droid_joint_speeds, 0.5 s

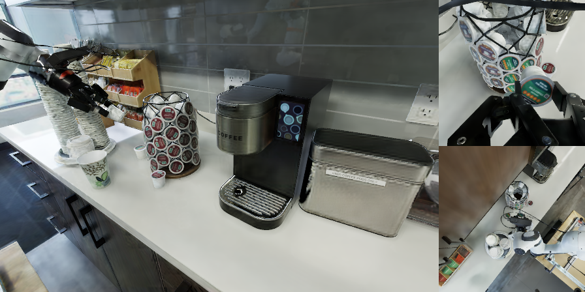R joints 33 -10 5 -130 -53 108 -60, 486 151 245, 45 -62 -64, -84 -53 -8, 44. Camera 171 -542 462, 70 54 -47, 60 -80 -3

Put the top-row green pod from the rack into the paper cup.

[0.01, -0.17, -0.22, -0.12, 0.65, 0.19, -0.20, 0.66]
